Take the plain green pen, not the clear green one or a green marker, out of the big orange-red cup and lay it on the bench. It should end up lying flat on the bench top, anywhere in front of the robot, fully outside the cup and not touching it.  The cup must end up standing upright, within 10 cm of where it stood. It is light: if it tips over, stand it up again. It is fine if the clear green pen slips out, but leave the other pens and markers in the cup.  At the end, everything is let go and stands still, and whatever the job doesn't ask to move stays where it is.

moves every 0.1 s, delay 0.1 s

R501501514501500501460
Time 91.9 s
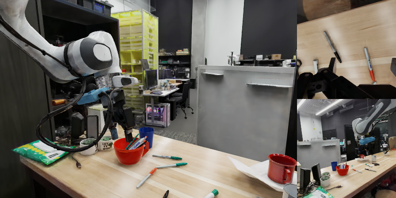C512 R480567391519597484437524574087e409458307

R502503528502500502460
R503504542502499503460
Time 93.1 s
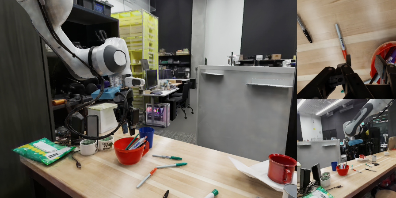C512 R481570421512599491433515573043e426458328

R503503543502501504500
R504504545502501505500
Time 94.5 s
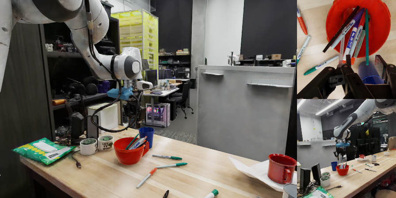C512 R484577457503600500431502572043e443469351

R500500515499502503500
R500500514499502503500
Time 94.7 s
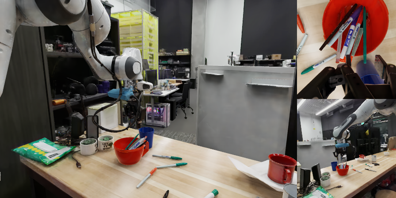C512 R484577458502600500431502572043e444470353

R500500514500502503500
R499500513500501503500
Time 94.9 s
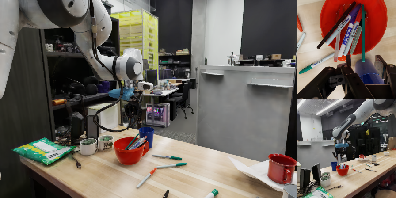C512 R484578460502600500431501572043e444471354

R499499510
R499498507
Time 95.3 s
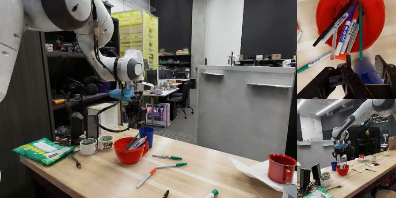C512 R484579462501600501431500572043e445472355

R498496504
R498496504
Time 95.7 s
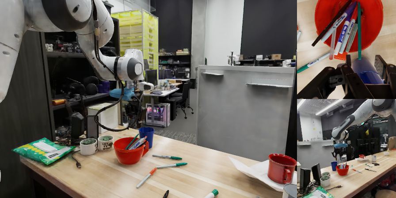C512 R484578462500600500431500572043e445472356

hold
hold
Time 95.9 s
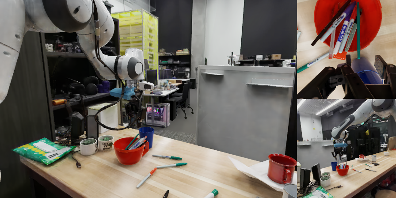C512 R484577463500600500431500573043e446472356

hold
hold
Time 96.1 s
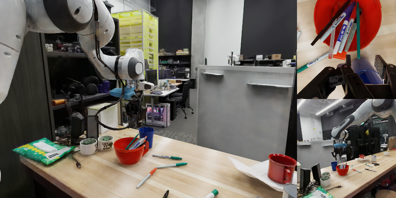C512 R484578463499600500431500573043e446472356

hold
hold
R501508501500501499480
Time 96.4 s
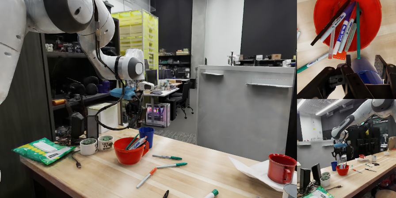C512 R484578463499600500431500573043e446473356

R503516503500501499480
R504524504500502499483
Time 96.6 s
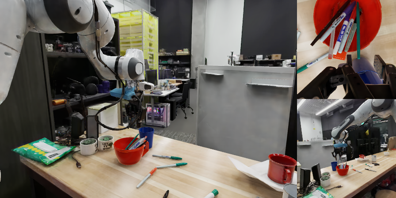C512 R484578463499600500431500573035e446473356

R505529505500502499494
R505529506
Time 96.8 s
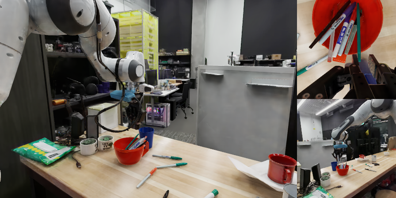C512 R484581463498600499432500573023e447474357

R506527505
R507521504501501497500
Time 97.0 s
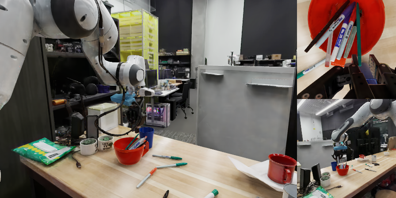C512 R483586463497600498432499574024e448475359

R507516504501501497500
R507510503501501496500
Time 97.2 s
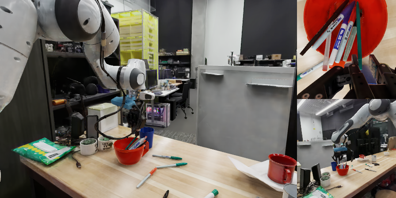C512 R483589463496600498433499574024e449477360

R507505503502500496500
R507502503502500496500
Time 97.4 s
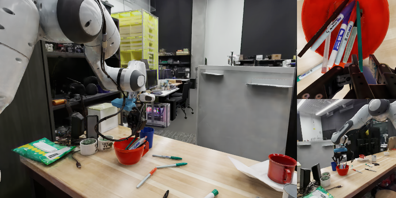C512 R483591463496600498433499574024e449477361

R506501502501500496500
R506501501501500496500
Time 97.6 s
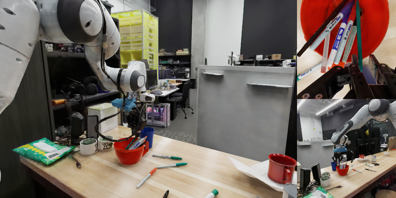C512 R484591464496600499433498574024e449477361

R506501501501500496500
R505502500501500497500
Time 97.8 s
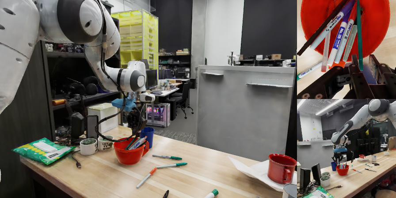C512 R484591464497600499433499574024e449477361

R502502499
R501502498500500499476
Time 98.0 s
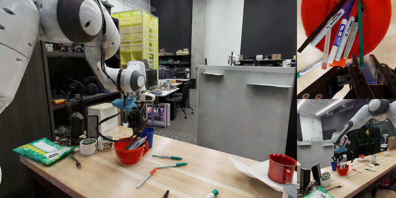C512 R485590464499600500433500574024e449477361

R499502498500500499476
R499501498500500500479
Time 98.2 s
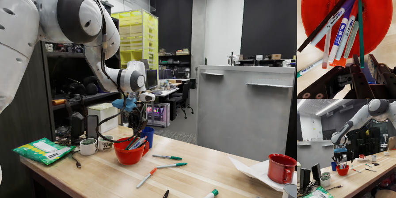C512 R485591464500600500433500574016e449477361

R499500498500500500489
R499500498500500500494
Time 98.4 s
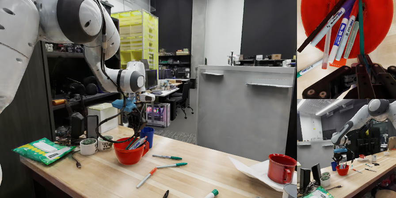C512 R485591464500600500433500574006e449477361

R499500498500500500494
R499500498500500500494
R499500498
R499500498
R499500498
R499500498
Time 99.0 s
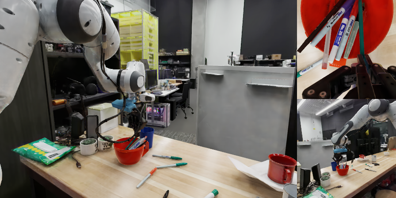C512 R485591464500600500433500574006e449477361

R501491500
R503483501
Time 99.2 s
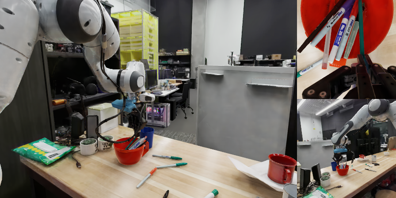C512 R485591464500600500433500574006e449477361

R503464501497500504494
R502446501494500507494
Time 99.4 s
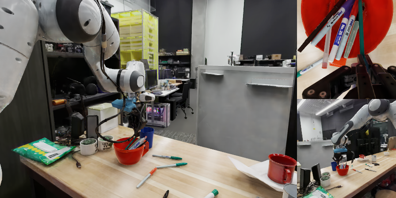C512 R485590464500600500433500574006e449477361

R500433501492500510494
R497429502492499512494
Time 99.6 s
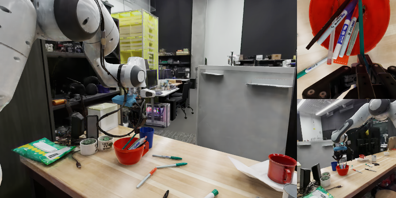C512 R486584463499600496434502575006e448476360

R496448504495498510494
R497470505498498508494
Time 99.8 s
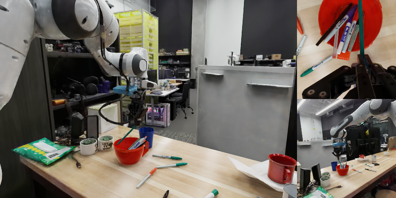C512 R486574462495600492434503575006e448475359

R497488506499498506494
R498496505500497505494
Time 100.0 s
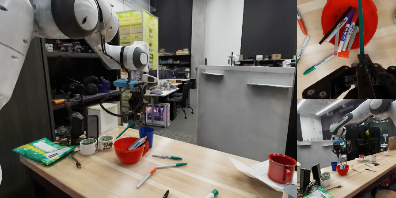C512 R485569462494599491435503576006e448475359

R498497506500497505494
R498497506500497505494
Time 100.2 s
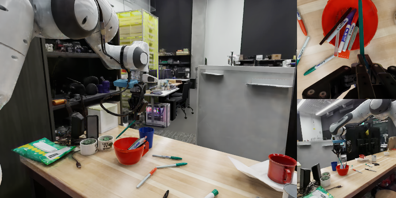C512 R485569462493599490434503575006e448475359

R500496507501498504494
R501496507501499503494
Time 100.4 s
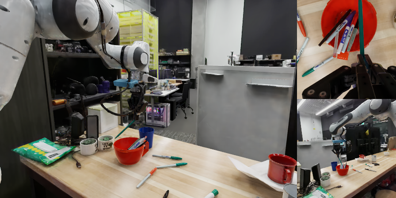C512 R485569462491599490433502575006e448476360

R501497505
R500498503
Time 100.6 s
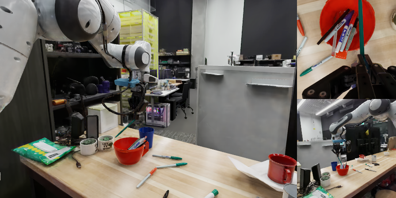C512 R485569463490599490433500574006e449476360

hold
hold
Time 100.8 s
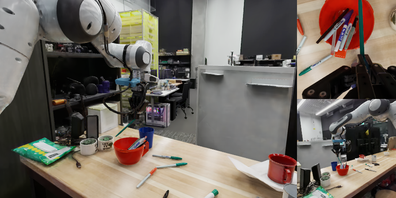C512 R485568464489599491433500574006e449477360

hold
hold
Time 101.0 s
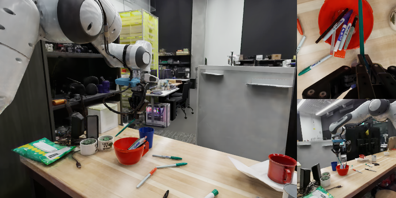C512 R485568464489599491433499574006e450477361

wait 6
R508501487498499501494
R516501475496498503494
R524502464495497504494
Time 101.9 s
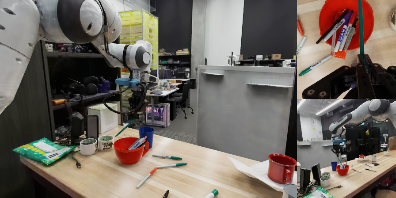C512 R485569463488599489433500574006e450477360

R529502459495496505494
R530502456495496506494
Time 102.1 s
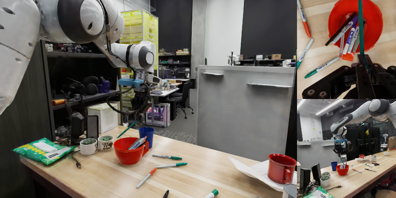C512 R489569458487598486432501573006e451477360

R520501467496497505494
R518503467496497505494
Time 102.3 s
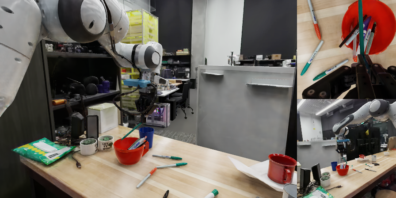C512 R494570452484597483431501572006e453477358

R517505466496496505494
R520507462495495505494
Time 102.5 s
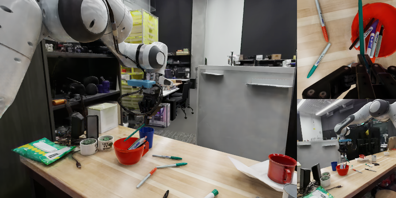C512 R497570448482596481430501571006e454477358

R516506469496496504494
R518509469496497505494
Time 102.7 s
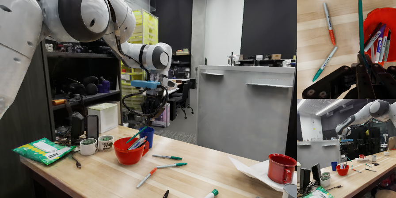C512 R500571442480595478428501570006e455477357

R520513467496496505494
R523517464495496506494
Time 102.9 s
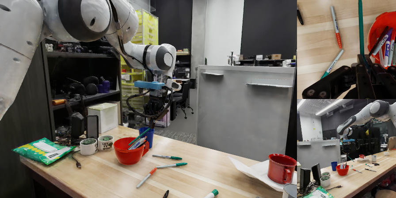C512 R503571438478594475428501569006e457477356

R519515472496497504494
R520520472495496504494
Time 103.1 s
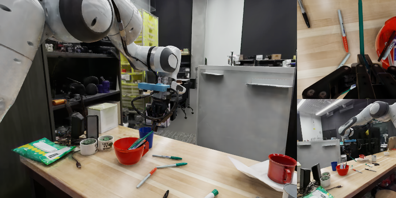C512 R506573433475593473427500568006e458478355

R520523472495496504494
R523526468494495504494
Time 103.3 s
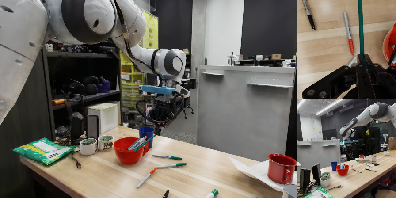C512 R508576429473592471426500567006e460479355

R520522475495496503494
R520527478495495503494
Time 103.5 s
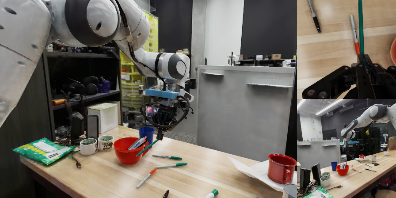C512 R511579424471590468425500566006e462480356

R518532480495495504494
R519537480494495504494
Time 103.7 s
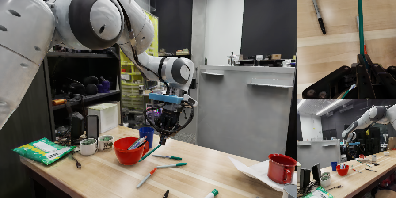C512 R513583421470589466424499565006e464482356

R517530485495496503494
R516534490496496502494
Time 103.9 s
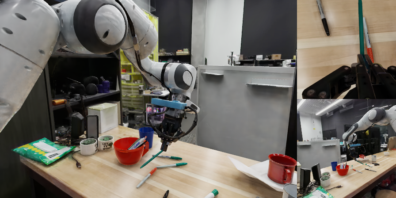C512 R514588418468587463423499564006e466484357

R514538494497497501494
R512533497498497500494
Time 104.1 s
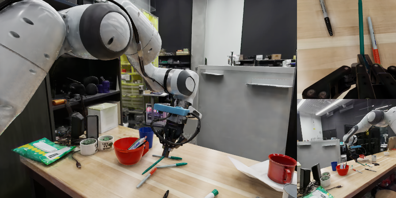C512 R515593416466586461422499563006e468487358

R512535499
R512536502501498498494
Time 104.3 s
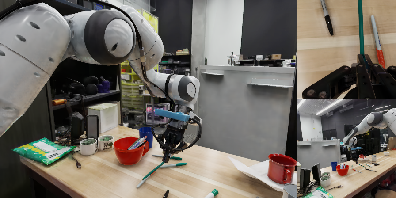C512 R515598415465584459422498563006e469489359

R512533502501498497494
R511530502501498497494
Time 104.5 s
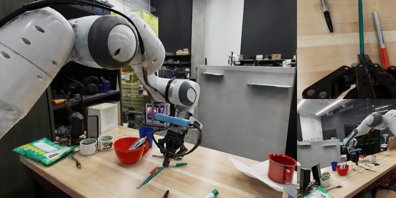C512 R516603415465584459422498563006e471492360

R510524502501498497494
R510518502501498497494
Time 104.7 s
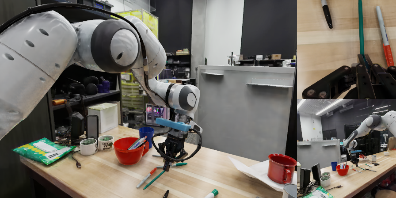C512 R516607415465584459422498563006e471493361

R510512501500498497494
R510508501500498497494
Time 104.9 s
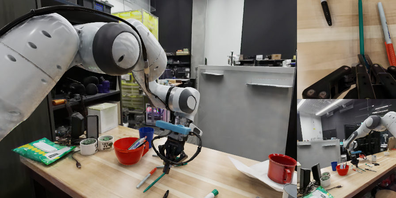C512 R516609415465584459422498563006e472494361

R510506501500498497494
R510505502501499497494
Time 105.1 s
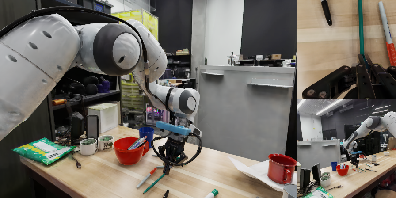C512 R516609415465584459422498562006e472495361

R510505502501499497520
R509505502501499497520
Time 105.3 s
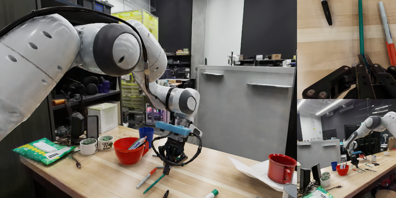C512 R516609415466585459422498562006e472495361

R508504501500499498520
R505504501500499499510
